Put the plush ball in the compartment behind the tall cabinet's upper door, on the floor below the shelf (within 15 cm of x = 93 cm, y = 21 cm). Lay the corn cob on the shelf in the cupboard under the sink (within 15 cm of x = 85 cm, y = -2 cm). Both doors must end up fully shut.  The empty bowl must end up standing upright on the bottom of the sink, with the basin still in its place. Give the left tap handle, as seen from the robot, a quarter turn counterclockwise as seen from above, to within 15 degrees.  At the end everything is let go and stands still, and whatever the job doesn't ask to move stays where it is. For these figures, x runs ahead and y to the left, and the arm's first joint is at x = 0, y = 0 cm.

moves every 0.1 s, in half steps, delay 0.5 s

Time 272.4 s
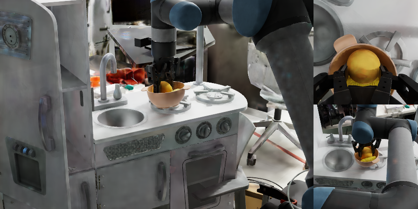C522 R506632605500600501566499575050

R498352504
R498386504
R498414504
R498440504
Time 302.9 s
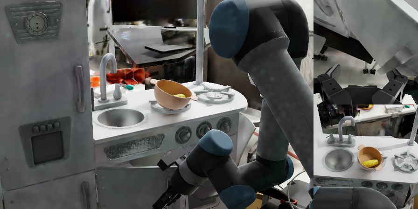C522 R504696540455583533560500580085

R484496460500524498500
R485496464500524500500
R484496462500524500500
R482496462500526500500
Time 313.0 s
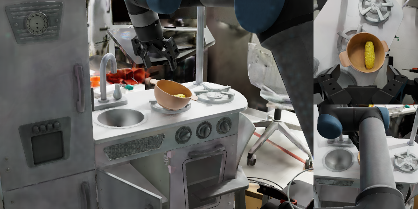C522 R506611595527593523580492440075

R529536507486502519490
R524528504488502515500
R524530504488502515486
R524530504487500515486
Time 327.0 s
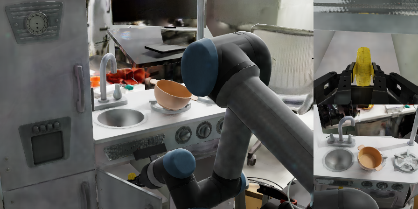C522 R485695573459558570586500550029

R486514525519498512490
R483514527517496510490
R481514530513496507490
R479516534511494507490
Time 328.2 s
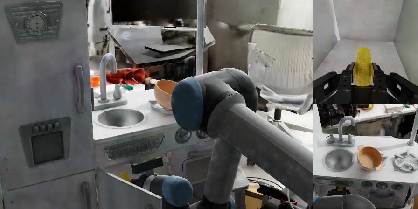C522 R478701584450537578584500554029

R502506502500500500524
R502504502500500500510
R502504502
hold
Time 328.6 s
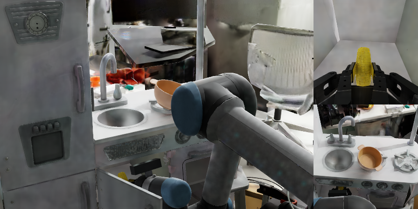C522 R476702585450536578584500554032

hold
hold
hold
hold
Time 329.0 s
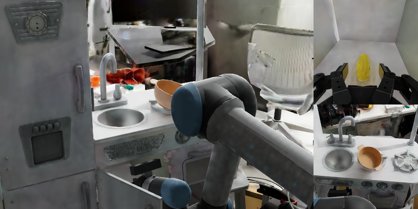C522 R476703586450536578584500554057

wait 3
R507494491498502498500
R514490481496502498500
R519484472494504495500
R524482464492506495500
R526480460492506495500
R524482462492506495500
R524482460487504493500
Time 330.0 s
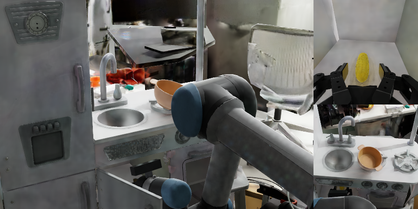C522 R477703586450536579584500554058

R524482460481504488500
R519486466483504490500
R522486464479504488500
R522486462475504486500
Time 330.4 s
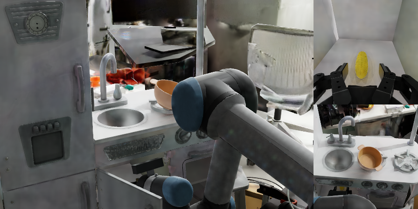C522 R479701583452538579585500552058

R519490468479502488500
R522478460475500486500
R525468454472500483500
R528458444466498479500
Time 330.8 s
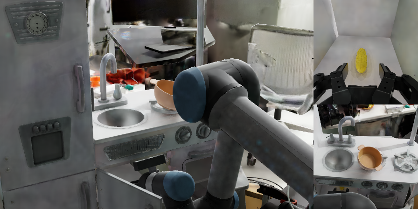C522 R482699579455545577586500551058

R530450439462496478500
R540438416456494474500
R553428393451490469500
R552418399456492474500
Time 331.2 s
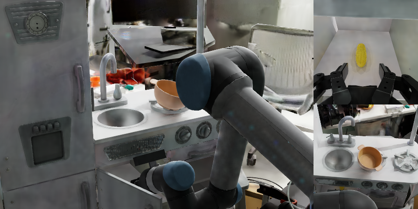C522 R484697576458553573587500550058

R547410410464496476500
R539404425472498481500
R534402439475502486500
R525390446481506488514
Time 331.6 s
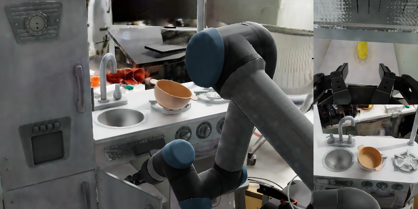C522 R487690568463569562586500552058

R521380452487512493514
R517370453490516495528
R514364455492518495528
R512394463494514497517
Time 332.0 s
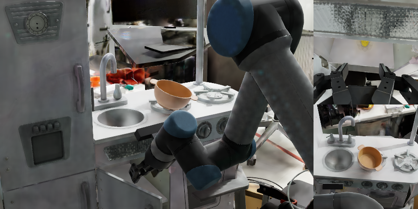C522 R492679559469581550585499553058

R509428471496510498514
R508460481498506498500
R505482486
R505492490
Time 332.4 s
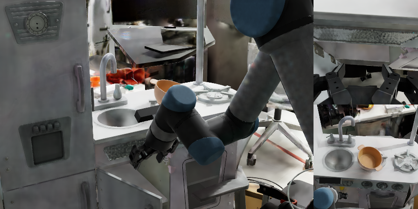C522 R494664554473584547587500549071

R505498492
R503500492
R503502494
R502504496
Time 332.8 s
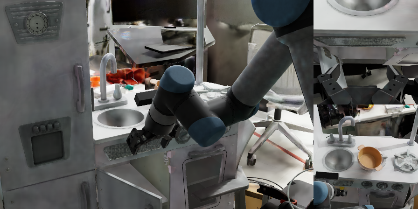C522 R495655552476585547589500546085

R502504498
hold
hold
hold
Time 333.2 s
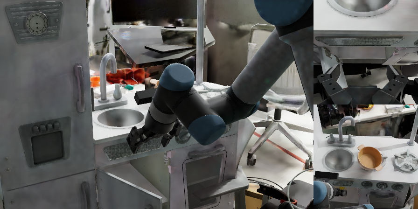C522 R495654551476585548589499545085

hold
R492504495500502500500
R478514476500508500500
R455528449500516498500
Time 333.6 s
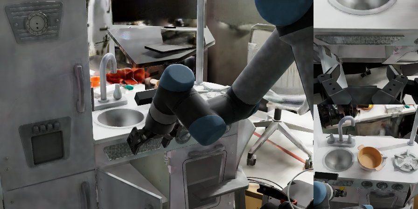C522 R495655551477585547589499545085

R430540419502526498500
R406548390506534499500
R392552367510538501500
R388552350514540503500
R394548349517538508500
R407538360519532508500
R428528391517524508500
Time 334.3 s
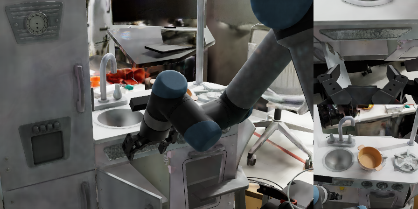C522 R491658545480585548592499540085

R451516427511516507500
R468506457508508505500
R480502480504504504500
R485498490
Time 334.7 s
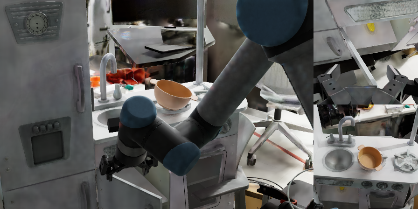C522 R478666526489582556597498523085

R488496499
R490496501
R492496503
R494496501
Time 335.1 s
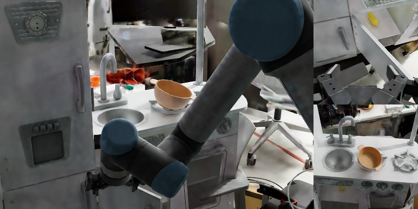C522 R473668517491579560599499517085

R496498502
hold
hold
hold
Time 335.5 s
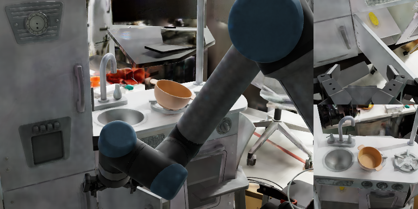C522 R472668516490579560599500517085

hold
hold
R506512503502500498500
R507522507504500498500
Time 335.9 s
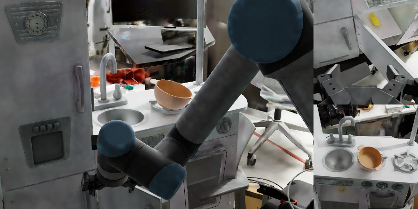C522 R471668516490579561599500517085

R511534511506500501500
R513540511508500501500
R517546512508500501500
R519548512508500501500
R527542517506496499500
R532534521504490498500
R540528526504486498500
R544524526502482498500
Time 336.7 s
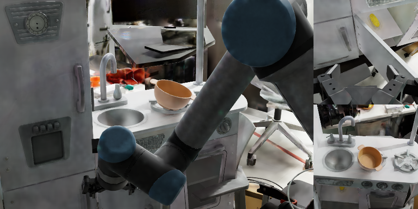C522 R472671518489577563599500517085

R545522529502480498500
R542520524502480498500
R542516526500478498500
R542512526500474498500
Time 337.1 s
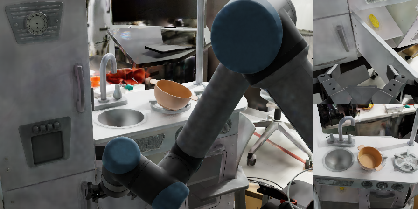C522 R474675520487575565598500519085

R541510528498472498500
R540508526498472498500
R539508528498470498500
R537506530500468500500
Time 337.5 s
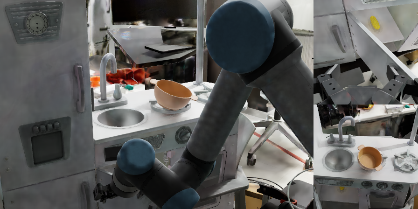C522 R478676524482574565596500527085

R537504532500468500500
R533502531500470500500
R533502531500470498500
R531504533498468498500
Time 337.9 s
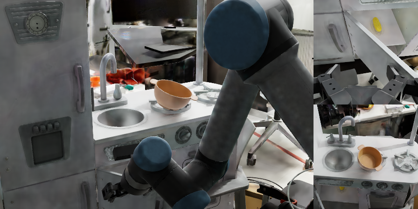C522 R482677527475574562593500538085

R531504535498468498500
R527502533498470500500
R527502535498470500500
R525500537500468500500
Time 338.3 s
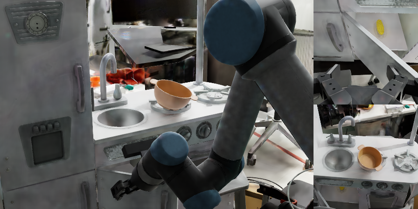C522 R484677531468574559588500548085

R522500538500468500500
R521500536500470500500
R519500536500470500500
R518500538500468500500
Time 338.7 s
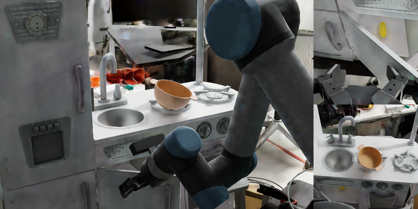C522 R487678536460574554580500560085

R516500540498468500500
R515500536498470500500
R512500537498470500500
R508498541500468500500
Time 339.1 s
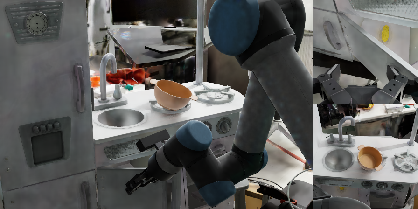C522 R489678540454574549572500569085

R505496547500468500500
R502494542500470500500
R500494544500470500500
R498494546502470500500
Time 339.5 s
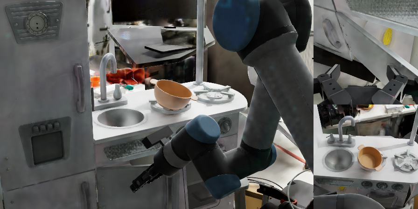C522 R491678545447575541561500579085

R495494548502468502500
R496492542502474502500
R495494536500480502500
R495496530500486500500
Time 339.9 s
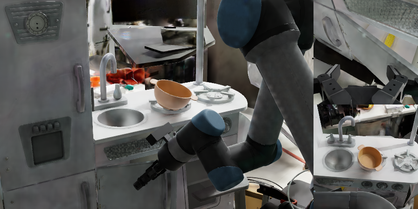C522 R491679550443575534552500585085

R496498522500490500500
R499498514
R499498508
R499498506
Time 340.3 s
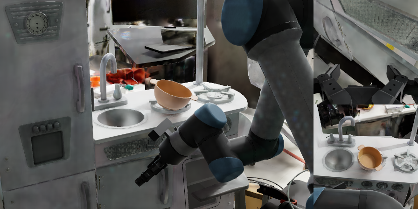C522 R491678555439575528541500591085

R507478489498500498500
R517458473497500494500
R523428466495502487500
R528404461492504481500
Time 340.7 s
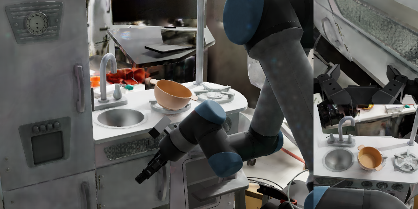C522 R490678557438575524536500593085

R530390459490506477500
R530382457488508475500
R528364463489510473500
R523348470487514471500
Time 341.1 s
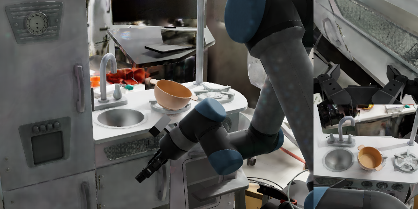C522 R491675556439576524536500593085

R520332476487516471500
R516318483487520471500
R511356489490516477500
R509358493490516479500
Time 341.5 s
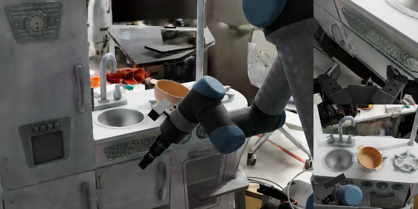C522 R494661553447582522538500592085

R506358497488516479500
R506348501488518479500
R504338500486520477500
R504370500490516481500
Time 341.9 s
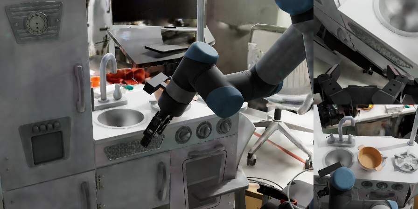C522 R496642550459589521545500589085

R504408498493510487500
R502444498497506492500
R502470498
R500482498
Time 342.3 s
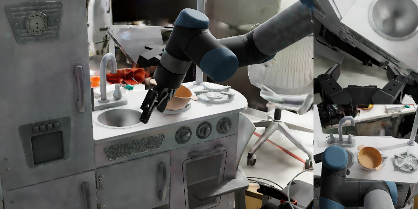C522 R497626551468593518551500586085

R500490498
R500492498
R500496498
hold
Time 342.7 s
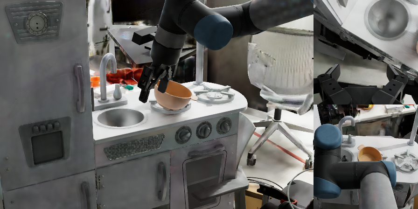C522 R497616551474595517554500584085

hold
hold
hold
hold
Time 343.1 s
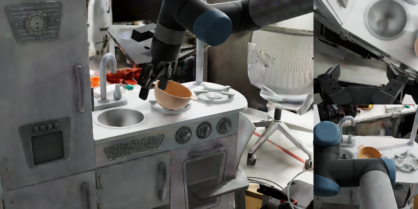C522 R497615551475595517555499584085

hold
R500504498
R500504498
R500504498
R500504498
R500504498
R500504498
R500504498
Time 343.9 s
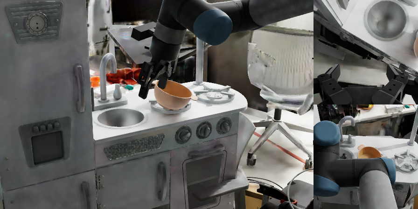C522 R497614551475595517555499584085

R500504498
R500504498
R502504498
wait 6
R500498504500502502500
R501498506498506502500
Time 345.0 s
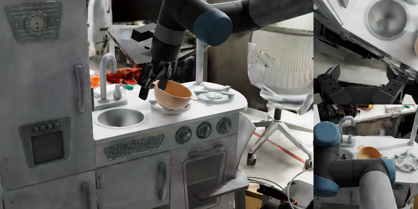C522 R497615550475595517555500584085

R505500513496514504500
R508500519493524505500
R514502525489536507500
R517502534487546509500
R520502540483556512500
R524502547481566514500
R527500553478574516500
R530498559476582516500
R534498564474588518500
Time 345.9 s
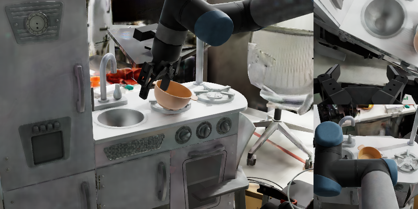C522 R498615552475595516562503579085

R536498568474592518500
R539498570472596517500
R541498572470598519500
R543498573470600519500
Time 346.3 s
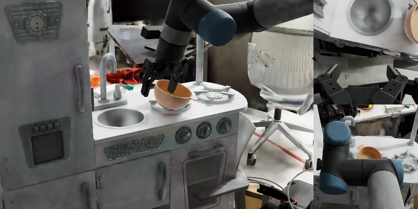C522 R502617557474595515582514556085

R545498573470602519500
R545498571470602519500
R545496571470600519500
R546496569470598519500
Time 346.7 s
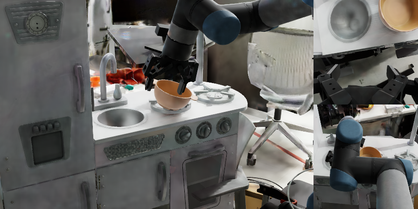C522 R507618564473595514595524519085

R546496567470594517500
R546496563472590517500
R544496561472586515500
R541496556474578516500
